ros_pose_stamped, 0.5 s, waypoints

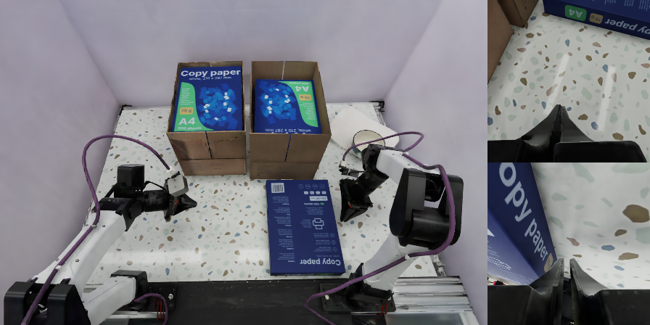R 228 -307 34, -16 32 -94, -3 -95 -32, 10. L 238 160 125, 28 -86 -43, -95 -32 1, 0. Camera -80 -1 851, 54 1 -84, 0 -100 -2
right_pose: {position: {x: 0.2284, y: -0.3073, z: 0.0341}, orientation: {x: -0.984, y: 0.001, z: 0.079, w: 0.162}}
right_gripper: {position: 0.0095}
left_pose: {position: {x: 0.2381, y: 0.1603, z: 0.1250}, orientation: {x: 0.688, y: -0.493, z: 0.431, w: 0.313}}
left_gripper: {position: 0.0000}

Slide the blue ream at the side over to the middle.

right_pose: {position: {x: 0.2153, y: -0.2782, z: 0.0375}, orientation: {x: -0.981, y: 0.001, z: 0.038, w: 0.191}}
right_gripper: {position: 0.0104}
left_pose: {position: {x: 0.2383, y: 0.1604, z: 0.1251}, orientation: {x: 0.688, y: -0.493, z: 0.431, w: 0.313}}
